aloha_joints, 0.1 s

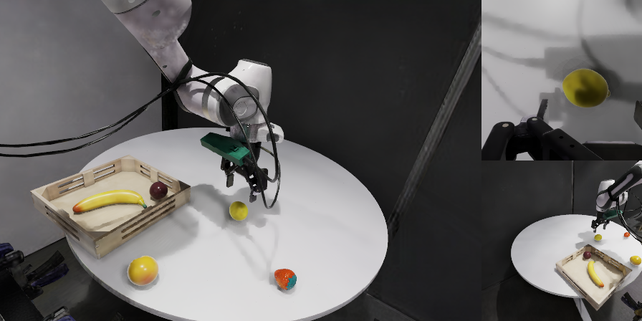R joints -13 41 2 -95 -5 136 3, 669 -135 86, -1 -3 -100, 18 98 -3, 83. Camera 107 -479 532, 75 48 -46, 58 -80 12
[-0.223, 0.718, 0.037, -1.663, -0.080, 2.375, 0.053, 0.99]

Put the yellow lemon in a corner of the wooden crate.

[-0.234, 0.719, 0.047, -1.664, -0.044, 2.380, 0.015, 1.00]
